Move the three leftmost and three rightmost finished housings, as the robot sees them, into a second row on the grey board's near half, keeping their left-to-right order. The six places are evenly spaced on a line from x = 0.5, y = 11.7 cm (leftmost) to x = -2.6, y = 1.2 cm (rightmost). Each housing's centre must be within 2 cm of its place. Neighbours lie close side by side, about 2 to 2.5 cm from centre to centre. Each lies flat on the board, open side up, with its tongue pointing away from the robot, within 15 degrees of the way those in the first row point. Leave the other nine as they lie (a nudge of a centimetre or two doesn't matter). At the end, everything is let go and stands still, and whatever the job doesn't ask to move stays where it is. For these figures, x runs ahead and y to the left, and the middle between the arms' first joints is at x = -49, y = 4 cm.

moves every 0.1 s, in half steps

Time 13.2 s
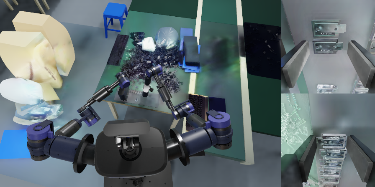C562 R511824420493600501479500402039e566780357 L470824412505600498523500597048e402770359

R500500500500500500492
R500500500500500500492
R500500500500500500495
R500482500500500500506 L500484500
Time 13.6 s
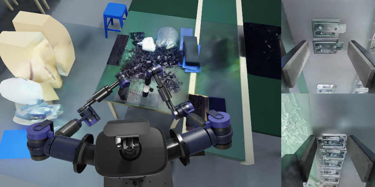C562 R511824420493600501479500402038e566780357 L470824412505600498523500597048e402770359

R500464500 L500466500
R469466486 L488466525500502498500
R440472472502502500500 L477472549500504498500
R416484460 L468484566500504500500
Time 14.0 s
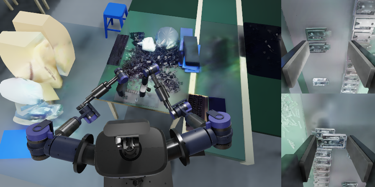C562 R505818417493600502478500402038e562778357 L467818416506600498524501597048e402766362

R409496458500502500500 L465494574500504500500
R414504460 L465504568500504500500
R424510465500502500500 L470510560
R459514479 L486512533
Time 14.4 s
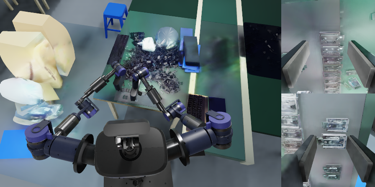C562 R488819409493600502476500403038e551775353 L460819430506600498527501596048e400759368

R488514493e509502509 L495514510
R502508500e517502515 L498510500
R504502502
hold
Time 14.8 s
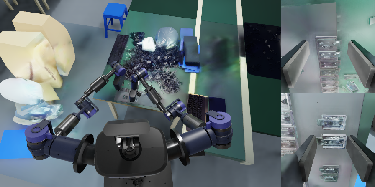C562 R486821408493600502477500403038e552775353 L459821432506600498527501596048e400759368

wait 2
R498508500 L498508500
R498516500 L498516500
R498516500 L498516500
R500514500 L500514500
